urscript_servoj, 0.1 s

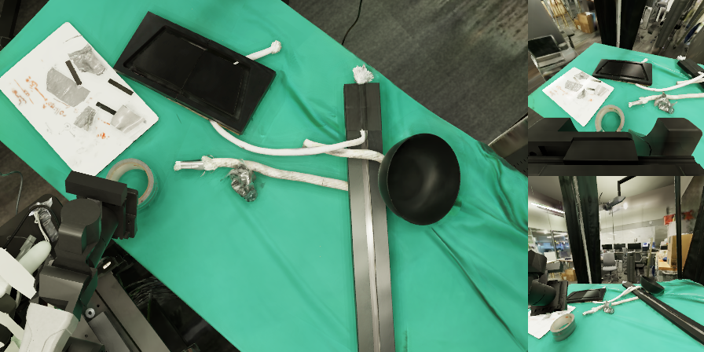R joints 39 60 46 -24 0 0, 236 192 131, 61 49 -62, 63 -77 1, 50. Camera 344 -109 1370, 10 15 -98, 80 -60 -1
servoj([0.6883, 1.0442, 0.7968, -0.4184, 0.0076, -0.0066])
rq_move(83)

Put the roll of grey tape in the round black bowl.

servoj([0.8478, 0.9917, 0.6336, -0.3161, 0.0085, 0.0041])
